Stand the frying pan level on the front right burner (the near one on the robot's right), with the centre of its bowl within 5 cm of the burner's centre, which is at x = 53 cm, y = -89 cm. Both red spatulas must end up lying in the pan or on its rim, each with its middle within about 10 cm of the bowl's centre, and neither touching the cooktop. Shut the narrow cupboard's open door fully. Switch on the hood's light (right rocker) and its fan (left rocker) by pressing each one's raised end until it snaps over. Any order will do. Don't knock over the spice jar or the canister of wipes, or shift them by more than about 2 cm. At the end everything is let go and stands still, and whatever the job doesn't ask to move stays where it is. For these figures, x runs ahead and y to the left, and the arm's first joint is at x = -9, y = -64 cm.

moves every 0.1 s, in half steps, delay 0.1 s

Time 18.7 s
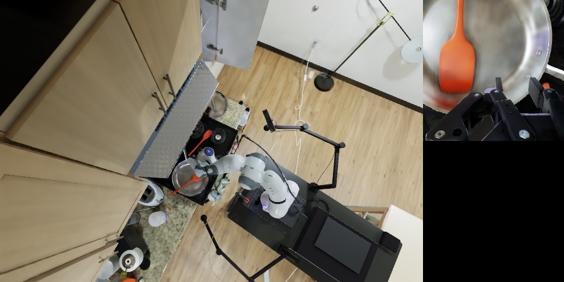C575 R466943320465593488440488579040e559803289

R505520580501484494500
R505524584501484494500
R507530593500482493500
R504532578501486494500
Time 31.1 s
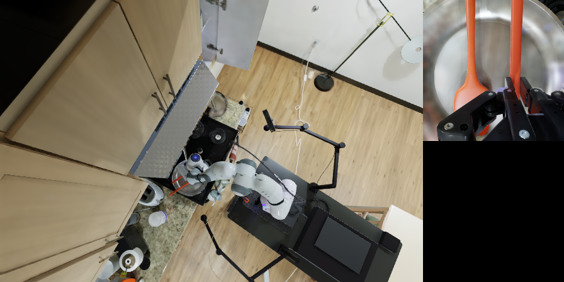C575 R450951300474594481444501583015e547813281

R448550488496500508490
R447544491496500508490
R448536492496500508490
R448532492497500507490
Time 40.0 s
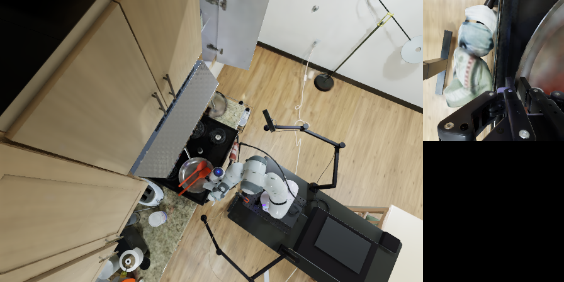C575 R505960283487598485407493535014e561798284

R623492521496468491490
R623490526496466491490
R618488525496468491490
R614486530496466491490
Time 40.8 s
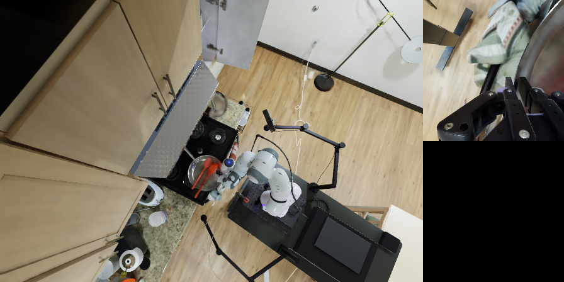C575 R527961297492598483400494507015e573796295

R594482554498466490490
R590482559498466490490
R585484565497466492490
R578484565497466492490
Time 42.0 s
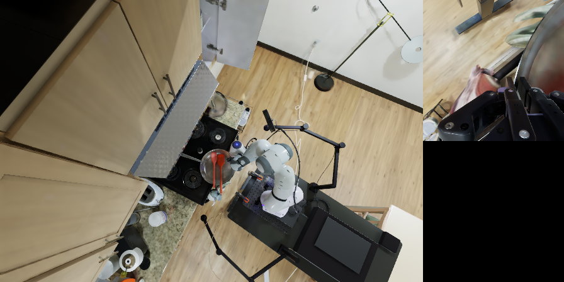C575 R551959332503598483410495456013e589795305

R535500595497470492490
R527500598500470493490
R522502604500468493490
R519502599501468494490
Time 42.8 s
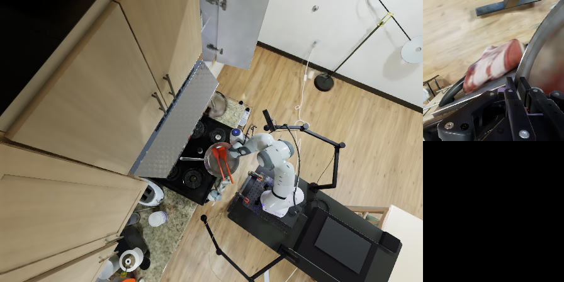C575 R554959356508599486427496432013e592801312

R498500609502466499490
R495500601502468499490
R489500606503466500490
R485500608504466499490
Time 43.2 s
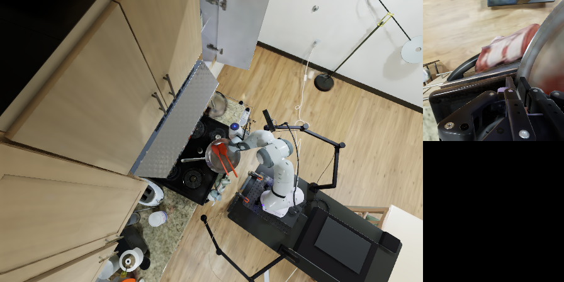C575 R552959370509599488438496422013e593806316

R482498603504466499490
R478498604506466501490
R473498607506466501490
R474498599506468501490
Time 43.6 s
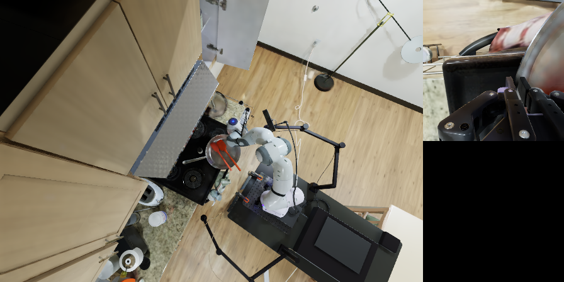C575 R548959382508599492451497413013e593812319

R470498604508468501490
R466500605510466500490
R470500592510470500490
R465500596512470499490
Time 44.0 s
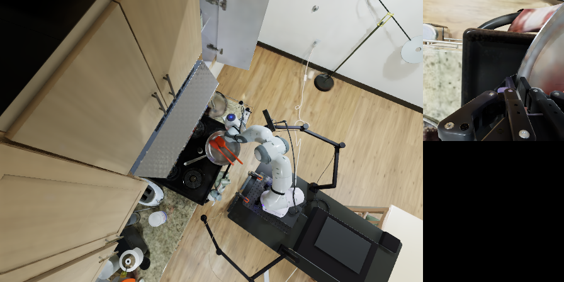C575 R543959394506600496464498407013e592819322

R460500599512468499490
R466500590512472499490
R461502594513470498490
R455506595514470500490
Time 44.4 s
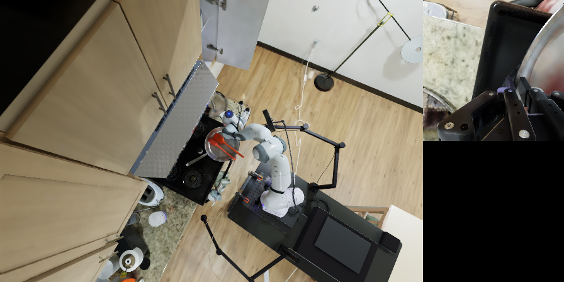C575 R536959406503600501478502402014e590827325

R450508599514468500490
R446514604516468501490
R450516599514472500490
R453518594514476500490
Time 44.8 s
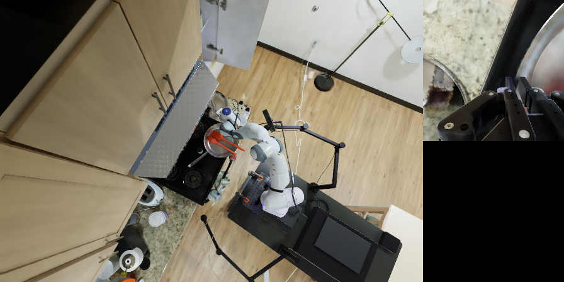C575 R528959416500600507492507401014e588835326

R470516575512482499490
R473516570512484499490
R477514565512486499490
R478510562512490499490
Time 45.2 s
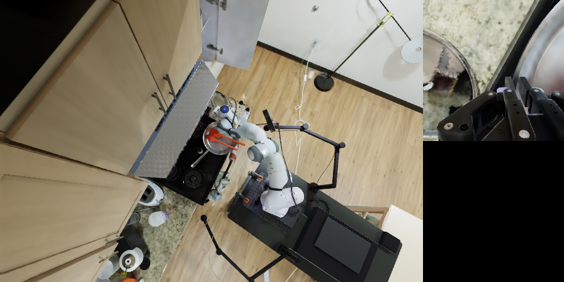C575 R524962423498600509501509400015e585845326

R480514555512492499490
R485518548510494498490
R487520541509496499490
R487514534509498499490
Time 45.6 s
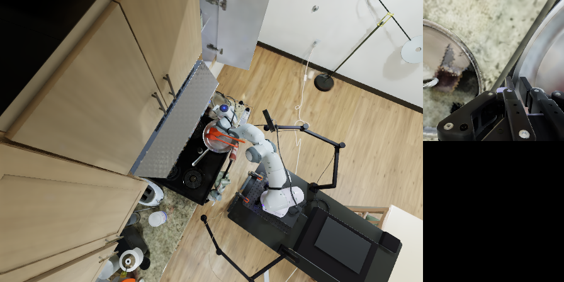C575 R523964426497599510504510401015e584852326

R487512531509498499490
R487512526507500500490
R487512524506500498490
R488512521506500498490
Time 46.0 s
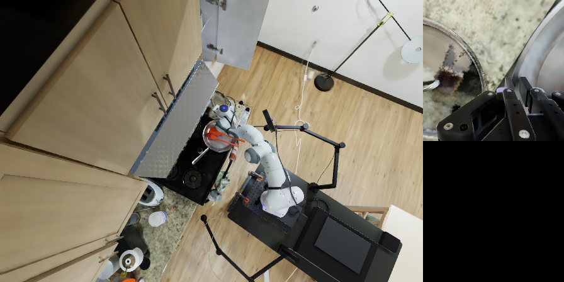C575 R523966428497599511504511401016e582857325

R487510516
R488510514
R490510510
R489510508
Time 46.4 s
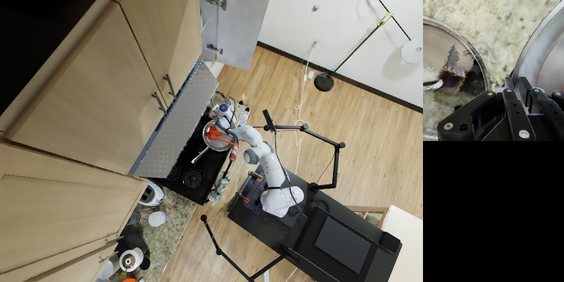C575 R522967430498599512504512401016e582860324

R489510505
R489510505
R490510502
R490510502
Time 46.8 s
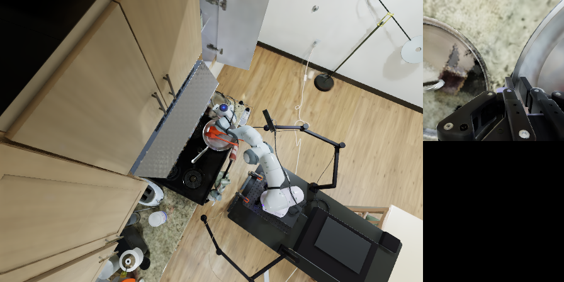C575 R522967430498599512504512401016e581861324

R490510502
R492506503503500500540
R496504501503500500540
R498502501503500500540
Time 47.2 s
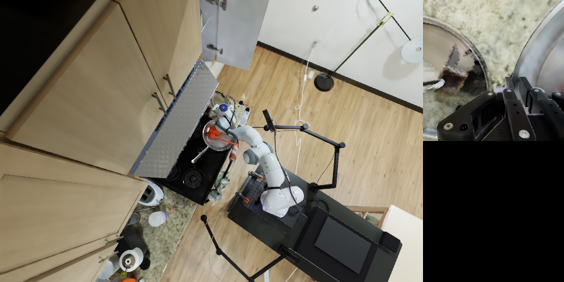C575 R522967430497599512504513401025e581861324

R502498499502500499537
R501466492502500499525
R501436484502500499516
R501394470500502500500
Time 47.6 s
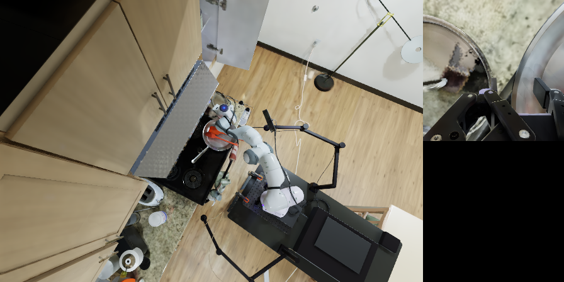C575 R521966432496599515505515401059e582858325

R505358455501504502494
R500338437505508507492
R506376432501508504494
R503382414501510509500
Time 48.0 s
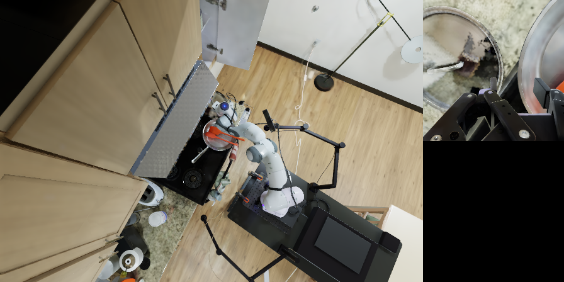C575 R518949433492598519502519402051e584843326

R495386403506514515500
R482374398511518522500
R480360392513520525494
R497392405507516517494
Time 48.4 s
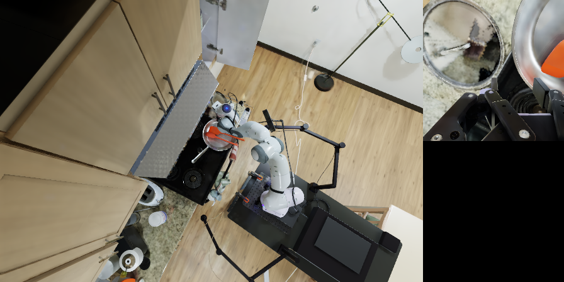C575 R513932426482595526494525403050e588824323

R499390405507516517500
R498386406511518522500
R488370403514520527500
R489358398515522528494
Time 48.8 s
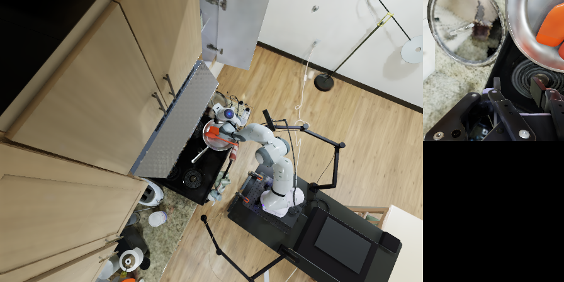C575 R506914418471589536482532407044e591806315

R494352394514522527494
R501350394514522527493
R508350397514522527500
R515350399512522528493
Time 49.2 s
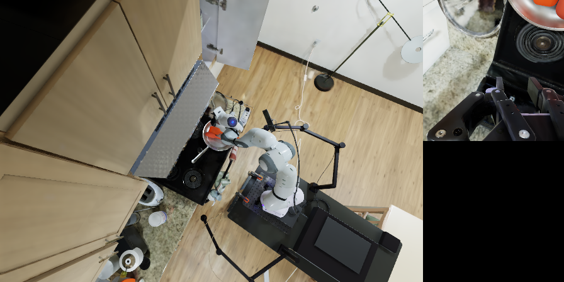C575 R501895408461580545470535411037e592794305

R520350400511520529495
R526350401509520530492
R531352402509520530495
R538354400507518531490
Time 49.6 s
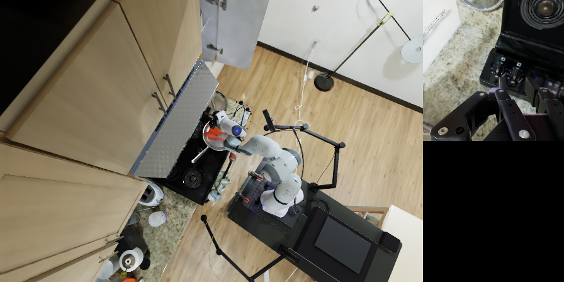C575 R499873398452569554458536417028e594782290

R539354399506518533495
R544354399504516534491
R549358402504516534495
R550360401503516532491
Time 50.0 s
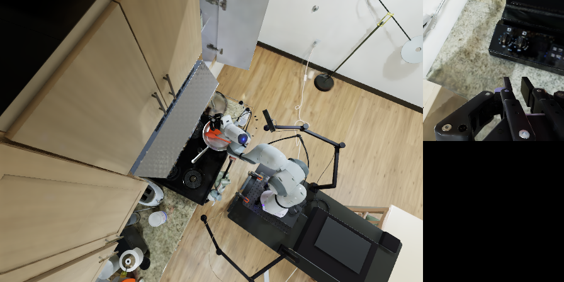C575 R500851388445557561447533422018e599774275

R550362401503514532495
R545362405503514532492
R542362410501512533495
R535360424501512533489
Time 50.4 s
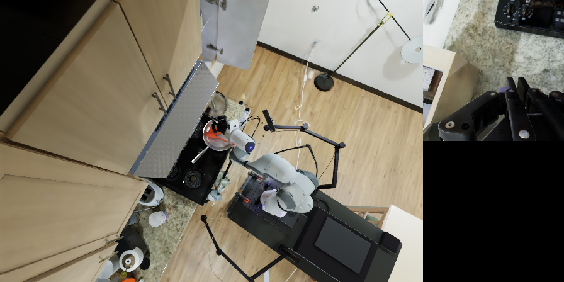C575 R503829378439544566438527426008e607770260

R528356436501512533494
R518354460500510532495
R506356477499508530500
R491358501495506528500
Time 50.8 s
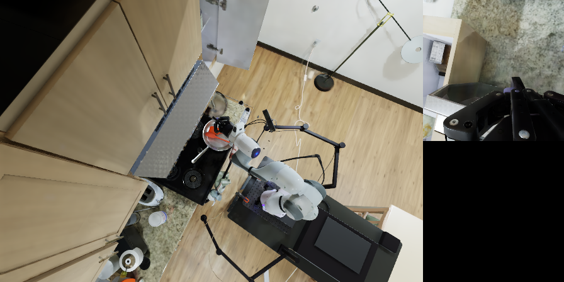C575 R505804371435529570431518430000e613769249

R481360525493506525500
R471364545492504523500
R461366559492504520500
R445376571492502520500
